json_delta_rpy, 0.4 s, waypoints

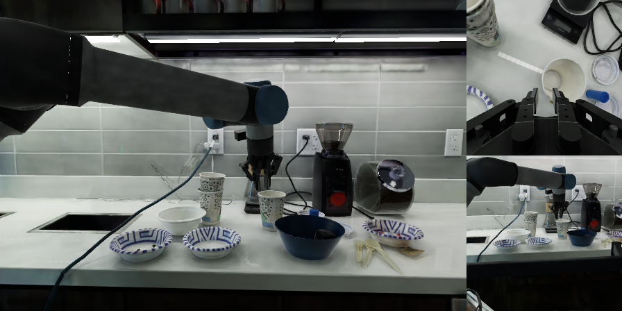R 814 206 153, 23 22 -95, 96 -19 19, 22. Camera 340 -415 319, 51 85 -10, 86 -51 0

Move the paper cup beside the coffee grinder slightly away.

{"arm": {"position": {"x": 13.7, "y": 3.2, "z": 10.0}, "rotation": {"roll": 4.3, "pitch": 5.9, "yaw": 1.8}}}
